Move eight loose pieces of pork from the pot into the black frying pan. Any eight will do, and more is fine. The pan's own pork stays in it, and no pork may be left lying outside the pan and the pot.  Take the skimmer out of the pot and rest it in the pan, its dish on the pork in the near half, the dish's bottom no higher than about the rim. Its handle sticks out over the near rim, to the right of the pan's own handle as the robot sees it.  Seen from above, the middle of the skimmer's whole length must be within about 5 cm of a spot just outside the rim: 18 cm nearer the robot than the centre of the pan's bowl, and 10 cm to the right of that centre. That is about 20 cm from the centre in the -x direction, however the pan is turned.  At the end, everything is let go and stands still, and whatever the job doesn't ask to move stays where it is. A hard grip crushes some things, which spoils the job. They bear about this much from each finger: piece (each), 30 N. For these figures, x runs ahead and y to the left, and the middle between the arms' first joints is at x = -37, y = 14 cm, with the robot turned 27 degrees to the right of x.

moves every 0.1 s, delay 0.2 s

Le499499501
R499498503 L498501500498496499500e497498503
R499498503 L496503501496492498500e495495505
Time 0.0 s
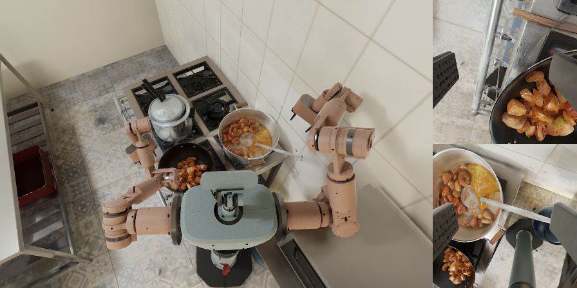C559 R599735420496597525575519437082e572637338 L400803406500600502571499571082e425771363

R499498502 L494504501494489498500e492493508
L494505501492487497500e490491510
L494506501491485496500e488488512
L495506500489482495500e486486513
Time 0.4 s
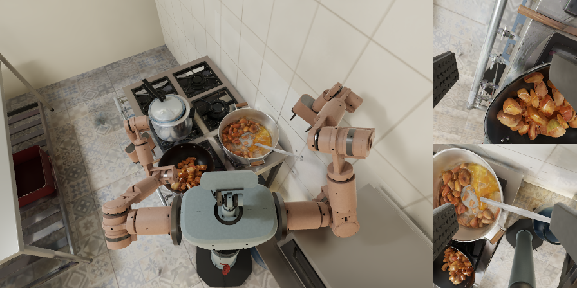C559 R599735420496597525575519437082e572637338 L399805406504600494560502580082e421768366

L496505500487480494500e484483514
L499504499486480493500e483481515
L503502498486479492500e482480514
L508499497485478491500e482479514
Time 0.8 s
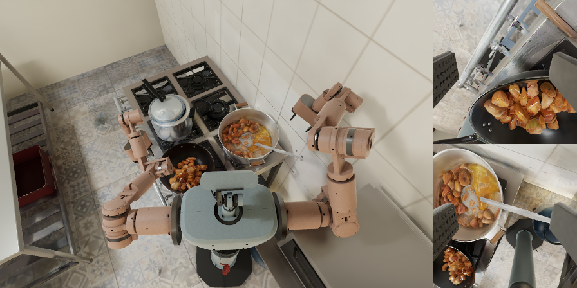C559 R599735420496597525575519437082e572637338 L398808406518596478536514592082e415761371

L512495497483478490500e481477514
L516491497482479490500e480475513
L521486497482480489500e481475512
L525481497482482488500e482474511
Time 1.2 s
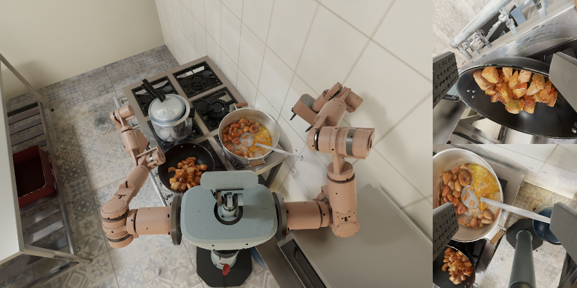C559 R599735420496597525575519437082e572637338 L404807404541584466509534594082e408752376

L527476498481484488500e482474510
L528472498481486488500e482474508
L528468498483489488500e484476506
L527465498484491489500e486477505
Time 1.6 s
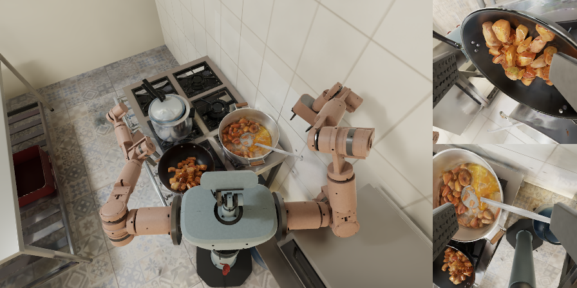C559 R599735420496597525575519437082e572637338 L414800403562566458496556583082e401743380

L525465498485493490500e487479504
L522466498486495491500e487481503
L518468498488497492500e488484502
L513473498491498494500e492487501
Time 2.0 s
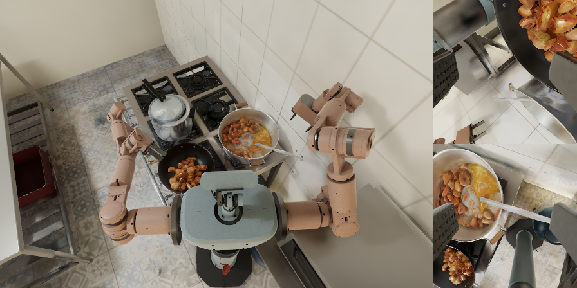C559 R599735420496597525575519437082e572637338 L426786403577544454497575567082e396735382

L509481498493498496500e496490501
L505489499496499498500e498494501
L501495500e499497500
hold
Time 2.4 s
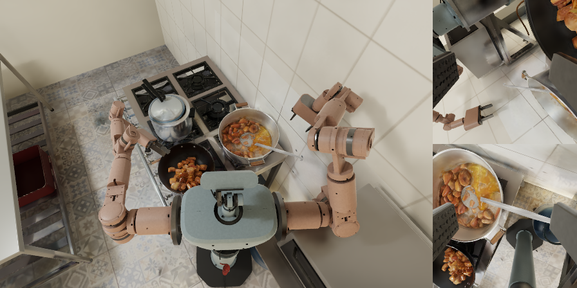C559 R599735420496597525575519437082e572637338 L432776402582531452503582558082e392730382

hold
hold
hold
L500501501e500501500
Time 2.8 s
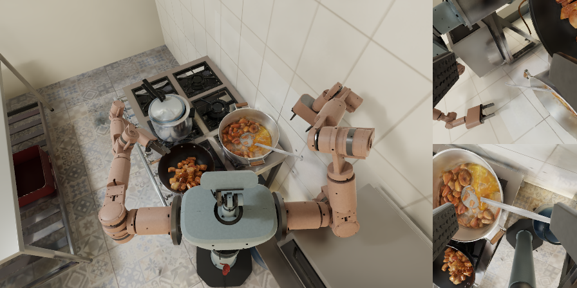C559 R599735420496597525575519437082e572637338 L433775402582530452503582557082e392729382

L504502502500498499500e499501500
L509505504499497498500e499503499
L516506507499496496500e496502499
L520507510499494495500e496505498
L524508512498492495500e496507498
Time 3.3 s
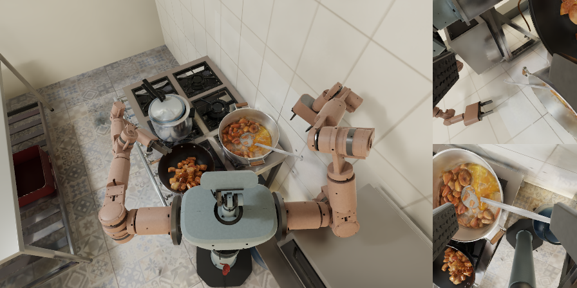C559 R599735420496597525575519437082e572637338 L436777404585528455503582557082e391730382

L528508514498491494500e495507497
L531507516497490493500e495508497
L534506518496489492500e497511497
L537506520495487491500e495510496
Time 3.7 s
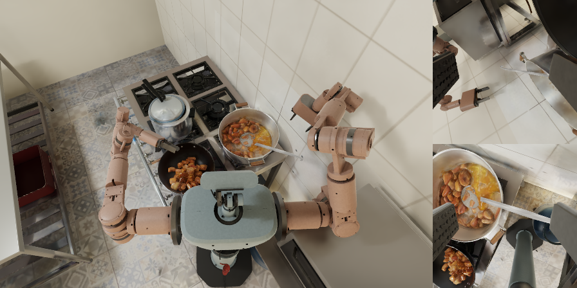C559 R599735420496597525575519437082e572637338 L447780411592519466503583555082e389732380

L538505521494486492500e492509495
L538501523493486491500e492509495
L537498525491485491500e493511494
L537497526490484491500e491509494
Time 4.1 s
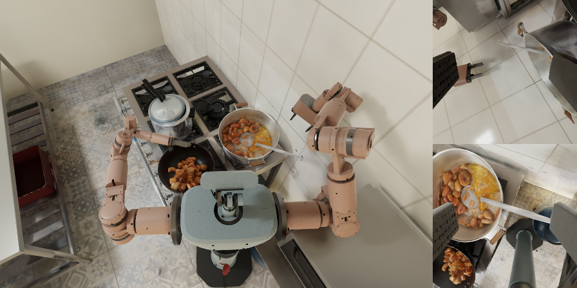C559 R599735420496597525575519437082e572637338 L464781422599504485504587550082e387736379

L535495527489483491500e491509494
L533494527487484492500e491509494
L531493526485485492500e492510493
L528493526484484492500e492510493
